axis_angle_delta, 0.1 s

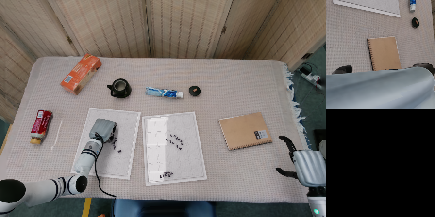R 332 -424 196, 49 42 -77, 85 -5 52, 103, tips -17 69 145, -20 159 147, -29 79 93, -42 84 75, -56 85 63. L 476 225 14, 0 -31 -95, 98 -16 6, 17, tips 6 98 114, 25 117 142, 24 81 82, 39 86 72, 57 83 68. Camera 208 -20 875, 42 1 -91, -2 -100 -2

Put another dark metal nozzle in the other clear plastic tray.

right thumb: 0.0 0.0 0.0; middle: 0.0 0.0 0.0
left position: 0.0 -0.1 -0.5; rotation: -0.68 0.44 -0.59 0.1; gripper: 2.4; thumb: 0.0 0.0 0.0; index: 0.0 -0.1 0.0; ring: 0.0 0.0 0.0; little: 0.0 0.0 0.0
